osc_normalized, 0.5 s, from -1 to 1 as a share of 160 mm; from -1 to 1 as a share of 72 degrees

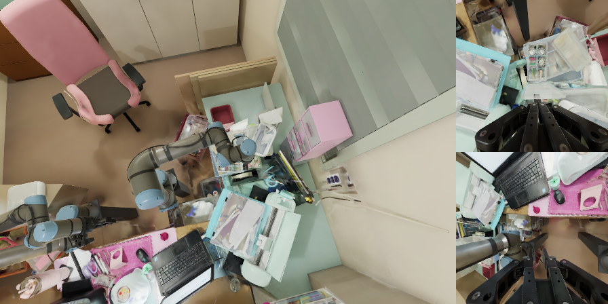R 165 23 347, 9 41 -91, -8 -90 -42, 22. L 138 806 287, 0 0 -100, -91 42 0, 1. Camera 366 594 1547, -25 11 -96, 39 92 1

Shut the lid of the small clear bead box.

[0.000, 0.000, 0.000, 0.000, 0.000, 0.000, 0.49, -0.201, -0.437, -0.280, 0.000, 0.000, 0.000, 1.00]
